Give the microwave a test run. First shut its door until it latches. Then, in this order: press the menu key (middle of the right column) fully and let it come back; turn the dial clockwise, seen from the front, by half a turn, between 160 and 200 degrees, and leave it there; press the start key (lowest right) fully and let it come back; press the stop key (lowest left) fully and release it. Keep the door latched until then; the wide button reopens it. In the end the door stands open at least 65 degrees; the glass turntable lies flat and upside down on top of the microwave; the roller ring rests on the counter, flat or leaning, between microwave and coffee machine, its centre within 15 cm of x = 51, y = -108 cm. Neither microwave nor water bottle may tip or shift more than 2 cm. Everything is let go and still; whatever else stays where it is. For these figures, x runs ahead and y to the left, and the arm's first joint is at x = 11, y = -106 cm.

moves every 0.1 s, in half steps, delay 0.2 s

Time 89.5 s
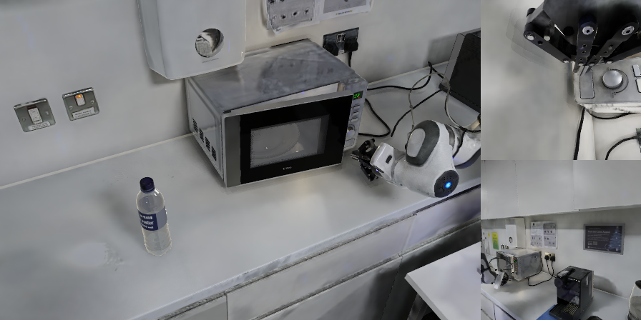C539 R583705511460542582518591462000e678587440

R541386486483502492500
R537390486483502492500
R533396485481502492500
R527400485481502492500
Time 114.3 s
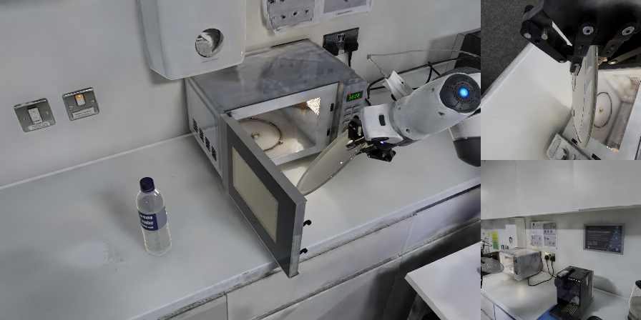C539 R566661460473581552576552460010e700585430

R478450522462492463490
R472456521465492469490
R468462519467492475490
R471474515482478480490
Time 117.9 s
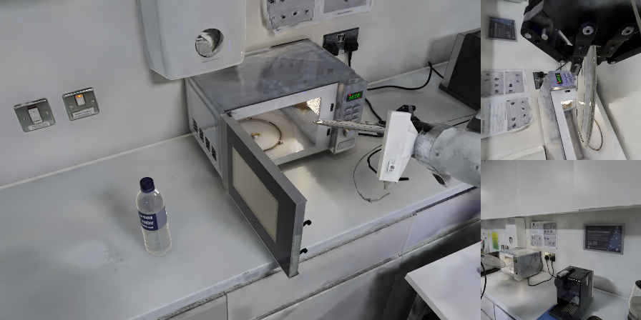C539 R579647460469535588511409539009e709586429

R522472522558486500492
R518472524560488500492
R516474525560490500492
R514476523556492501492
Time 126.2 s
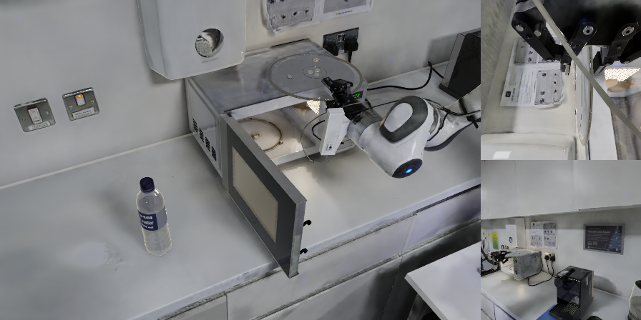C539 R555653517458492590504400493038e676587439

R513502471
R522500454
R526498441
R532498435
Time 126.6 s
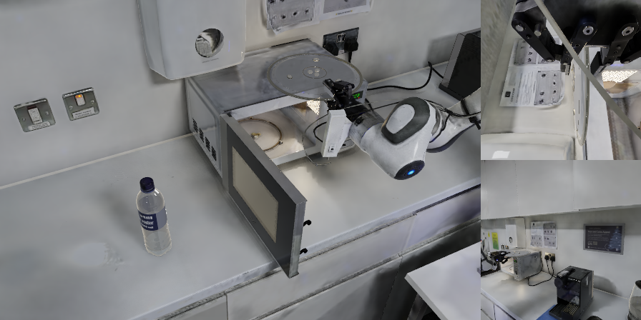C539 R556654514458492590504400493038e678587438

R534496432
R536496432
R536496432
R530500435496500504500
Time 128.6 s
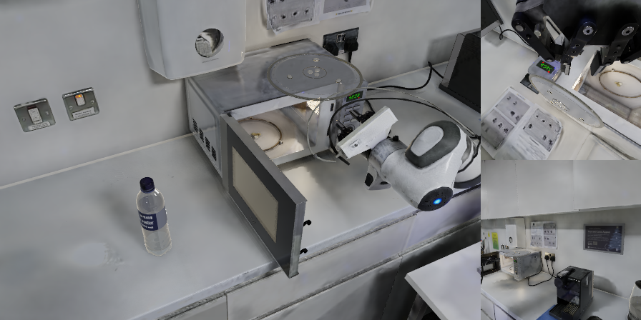C539 R566661489466508594582454534038e685586432

R476510500445510642500
R476510500445510640500
R476508500445510640500
R476508502445512642500
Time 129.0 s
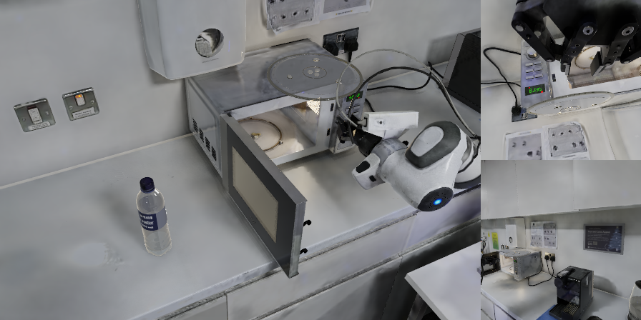C539 R566661489466508594589536530038e685586432

R476508502445512642500
R476508502445512642500
R476508502445512640500
R476508502445510640500
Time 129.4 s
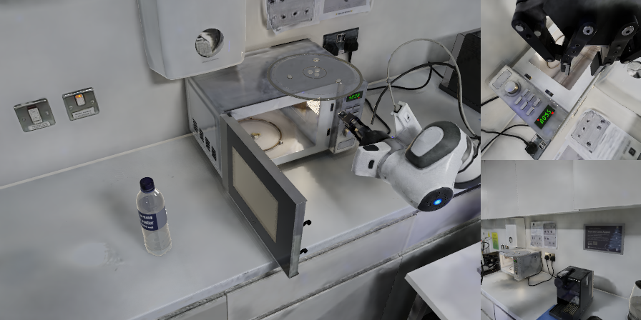C539 R566661489466508594543590508038e685586432

R476506502445510640500
R476506502445510640500
R476506502445510640500
R476506500453510621500
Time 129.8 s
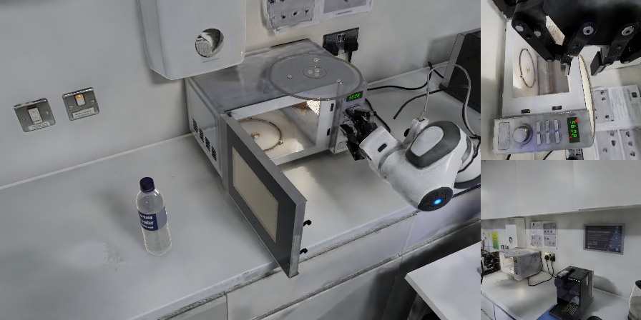C539 R566661489466508594475595483038e685586432

R476506500462508600500
R469514507468506567490
R463524512472506545490
R450540521469508533492
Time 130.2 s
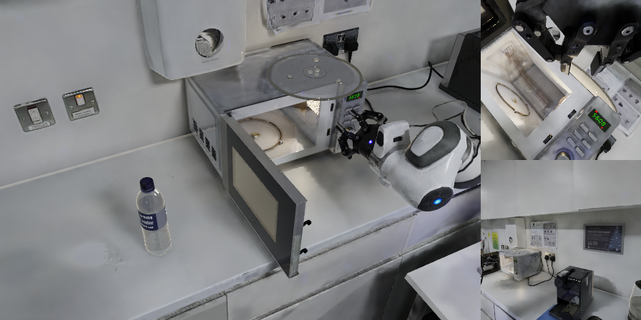C539 R566661489466508594432567469037e685586432

R438552528463510530500
R429562533459512528500
R423568538457514528500
R422570542457516530500
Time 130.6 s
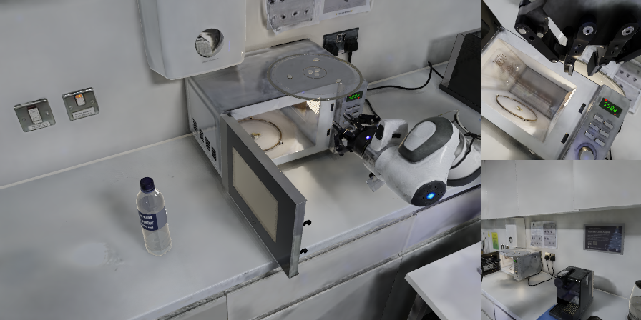C539 R562666491468517593419547464027e681586433

R422572544459518530500
R422572548461520530500
R420572548461522530500
R423572554467524529500e408538549
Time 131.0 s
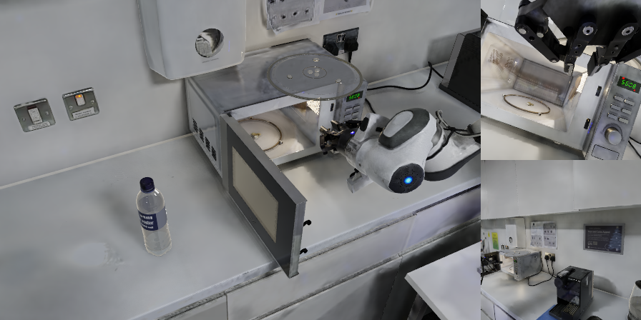C539 R555674496473531591411528464027e673588436

R427568555472524527500e411542551
R436560548480518522500
R444556544484516518500
R449548535487514515500
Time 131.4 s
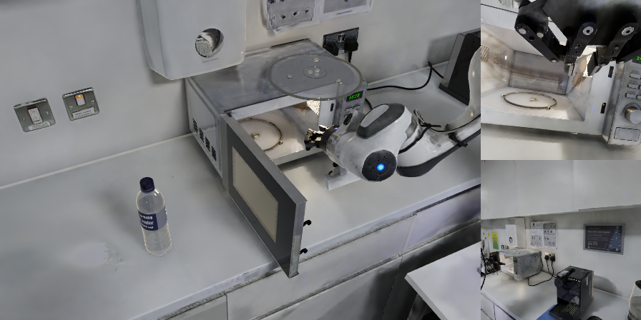C539 R550680501478539589405514471027e665591440

R453542531489512515500
R459536530491512513500
R464532528493510511500
R468530527495510509500
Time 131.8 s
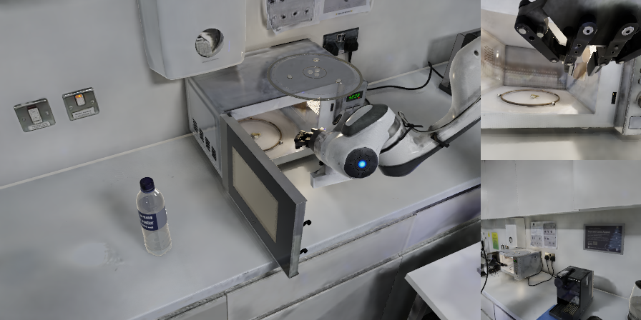C539 R546685506481542589403507476027e659595443

R470528525495510509500
R472526527495510509500
R474526527497510508500
R478522524497508506500
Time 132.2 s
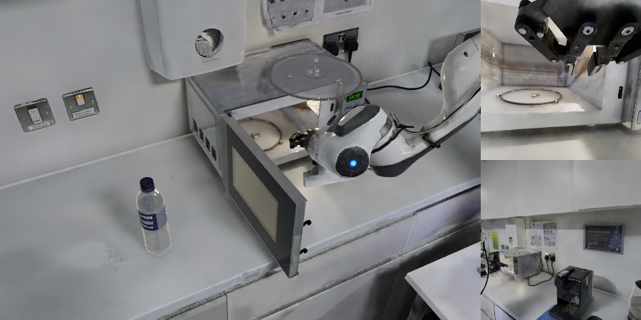C539 R543687508483543589402504479027e656596445

R482520522498508504500
R484516518498506504500
R485514515498506504500
R487514513498506504500
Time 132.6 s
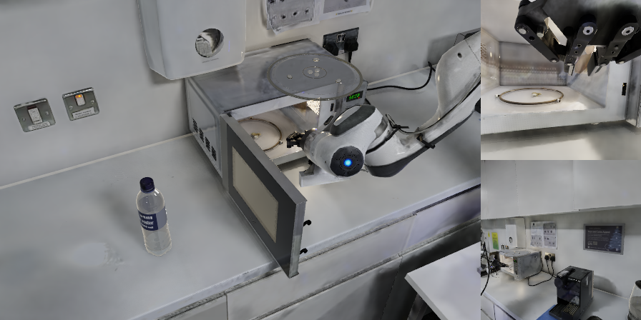C539 R542689509484544589402502481027e654598446

R487514513
R489514513
R491512509
R494506503
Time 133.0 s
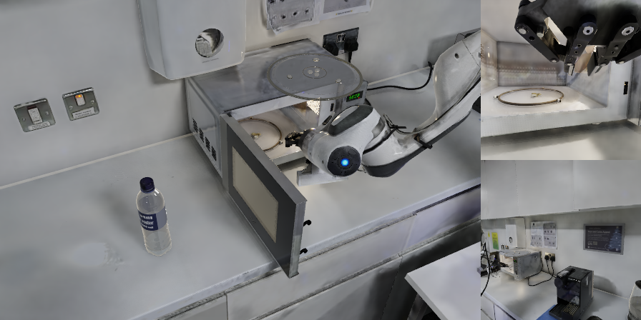C539 R541690511485544589401500483027e653599446

R496500498
R500496496
R502494496
R504496498
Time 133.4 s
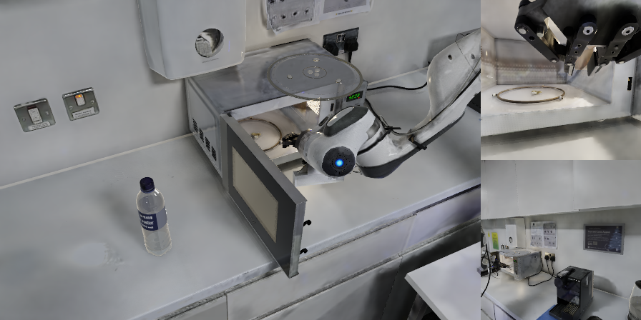C539 R540691511486544589401500484027e651600447

R504496500
R504496502
R504496502
R504496500
R504496500
R504496500
R498504516500502500500
R491510531502504500500
R481522554502510500500
R467532574502512500500
R456544585502516498500
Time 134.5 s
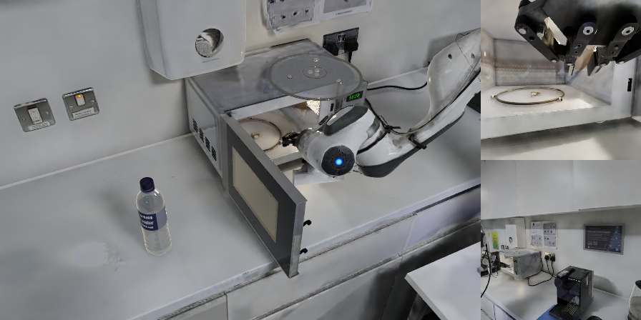C539 R540690513487544589401500485027e651601448

R449552591502516498500
R446554588502516498500
R449552577500514496500
R456544561500510496500
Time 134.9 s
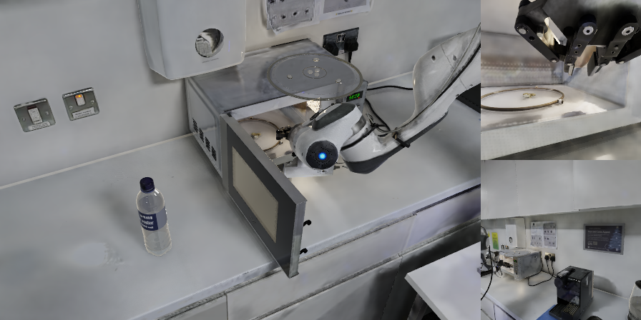C539 R537694526494543590400499494027e644607453

R464542544494508497500
R471540531490504497500
R478532520490502497500
R481532514490500497500
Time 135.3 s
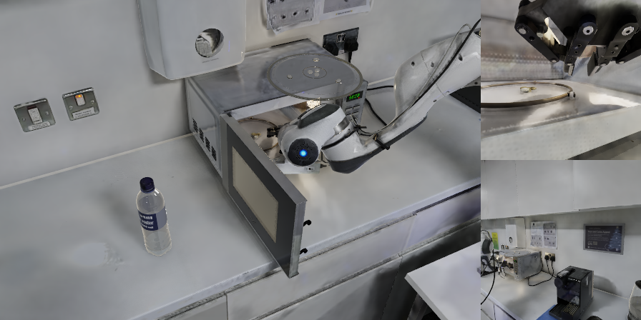C539 R534700533499544590400499499027e639613456

R481534508490498497500
R480532504490496497500
R480534502492496499500
R480534502492496499500
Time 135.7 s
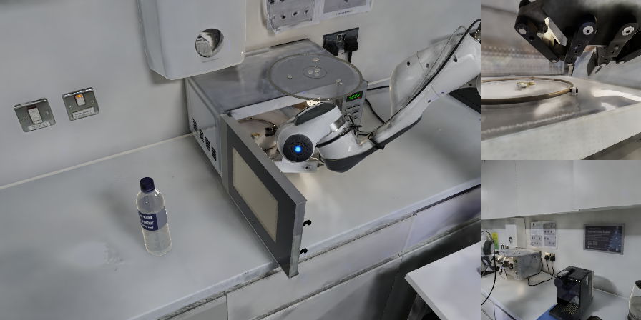C539 R534702535500546589400500501027e638615458

R480532500494496499500
R480536500492496499500
R480536500492496499500
R480534500494496499500
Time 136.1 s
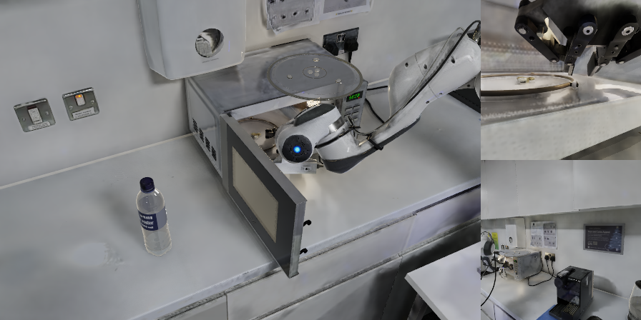C539 R534703535501547588400500501027e637616458

R480528502494496499500
R480524500494496501500
R482524500494496499500
R482524500494496499500
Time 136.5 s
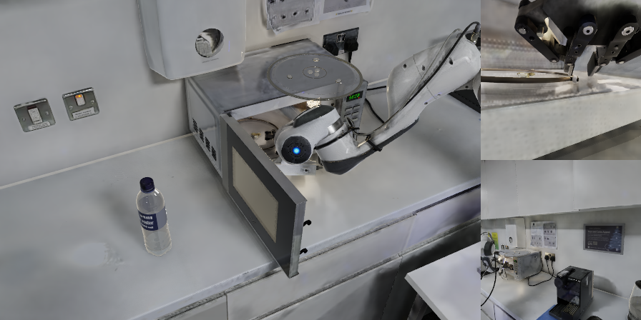C539 R533705535501548588400500501027e637617458

R482524500494496499500
R484524500494496499500
R488524499496496500472
R494524499496498500472
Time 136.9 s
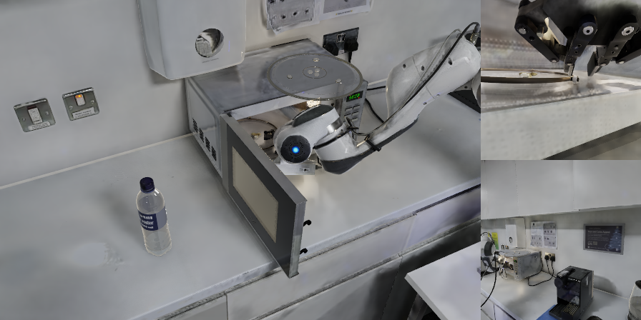C539 R532705535500549587400500500027e636617459

R498522496496498498475
R504522498498500498484
R508522497498500496493
R510522497
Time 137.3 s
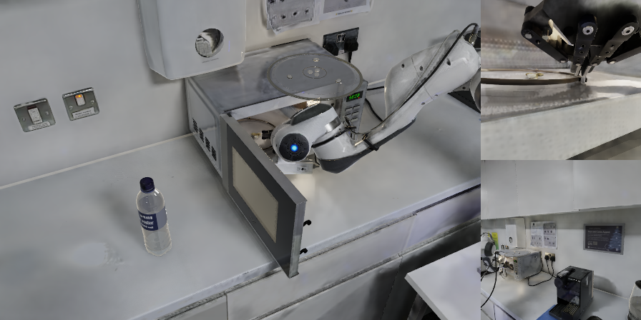C539 R530705535498549587400499498000e636618459

R510522497
R510522497
R510522497
R510522497
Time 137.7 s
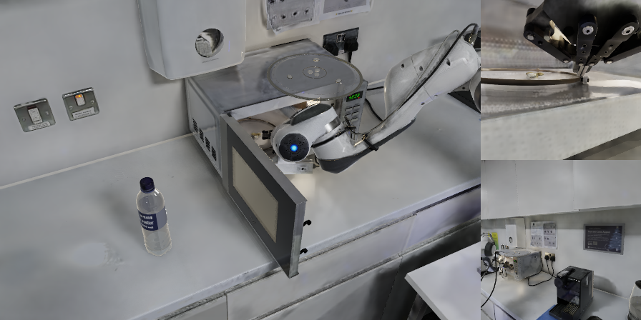C539 R530705535498549587400500498000e636618459

R510522497
R510522497
R510522497
R510522497
R510522497
R510522497
R510522497
R510522497
R510522497
R510522497
R510522497
R510522497
R510522497
R510522497
R510522497
R508512497
R508504497
R506496497
R506488497
R506488497498502500526
R506488497500502500526
R506488497500502500524
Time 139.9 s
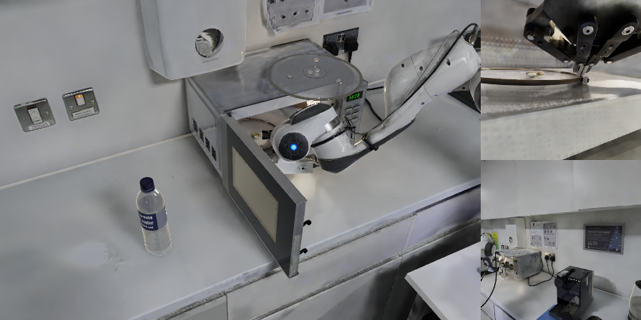C539 R530705535499550587400501498001e636618459

R504490496500502500515
R504490496500502500506
R504488496
R504488496
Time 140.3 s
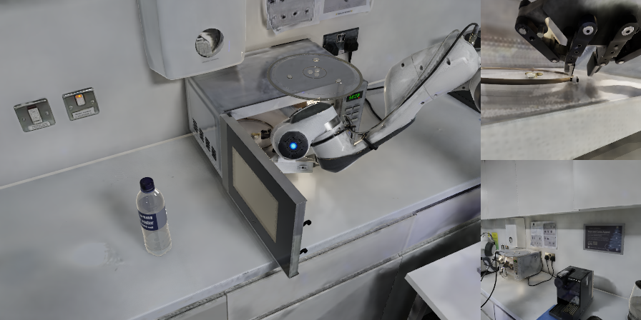C539 R530705536499550586400501499027e636618459

R504488496
R504488498
R506488497
R506488499
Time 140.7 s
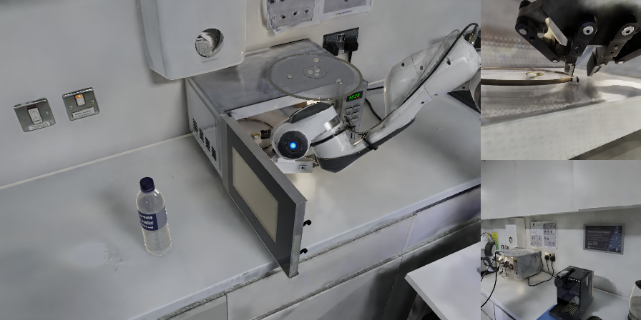C539 R530705535499551586400500499026e636618459

R506490501
R506494501
R506498501
R504502502
